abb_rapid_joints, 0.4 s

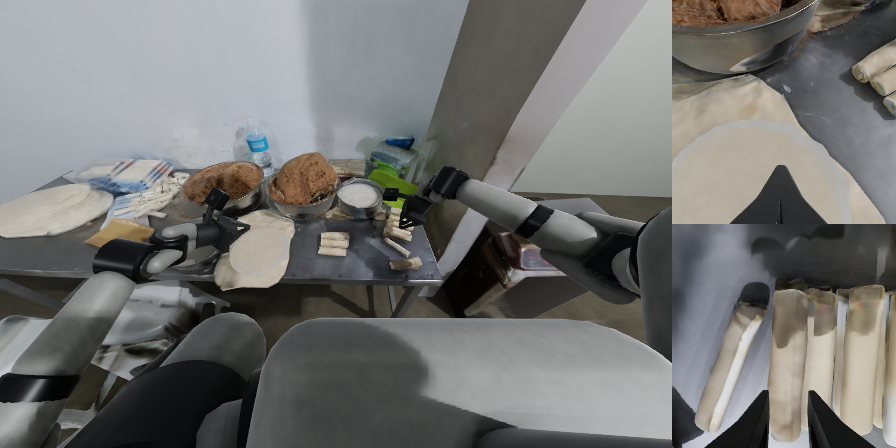R joints -34 46 -40 -111 -7 59 -63, 527 -160 82, 10 24 -97, 93 -37 1, 18. L joints 47 64 62 -137 58 35 -39, 439 314 158, 69 -50 -53, -59 -81 1, 0. Torso joints 476. Base. Camera 63 61 565, 69 0 -72, 0 -100 0
T_ROB_R: MoveAbsJ [-34.0,45.6,-39.9,-110.7,-7.1,58.8,-63.4], vmax, fine, tool0;
T_ROB_R: g_MoveTo 18.1;
T_ROB_L: MoveAbsJ [47.2,64.0,62.1,-136.9,57.9,35.0,-39.1], vmax, fine, tool0;
T_ROB_L: g_MoveTo 0.0;
Set_torso [475.7];
Set_base [0.0,0.0,0.0];

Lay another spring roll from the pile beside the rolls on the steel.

T_ROB_R: MoveAbsJ [-30.8,42.9,-39.4,-106.8,-7.9,57.6,-60.7], vmax, fine, tool0;
T_ROB_R: g_MoveTo 17.3;
